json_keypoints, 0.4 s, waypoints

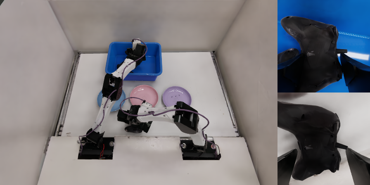R 121 56 36, 36 -16 -92, -43 -90 -1, 94. L 629 92 82, 84 14 -53, 17 -99 1, 72. Camera -175 39 967, 49 2 -87, 3 -100 -1
{"right": {"points": [77.4, 75.6, 146.6, 145.4, 107.3, 36.9, 96.0, 4.5, 35.9]}, "left": {"points": [528.5, 74.7, 145.3, 637.0, 46.6, 82.3, 621.1, 137.3, 81.8]}}

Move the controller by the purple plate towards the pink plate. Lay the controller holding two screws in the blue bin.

{"right": {"points": [76.1, 74.5, 159.5, 144.1, 104.4, 49.2, 94.1, 1.3, 50.0]}, "left": {"points": [529.5, 74.0, 115.3, 635.1, 48.3, 47.2, 618.7, 137.4, 48.4]}}
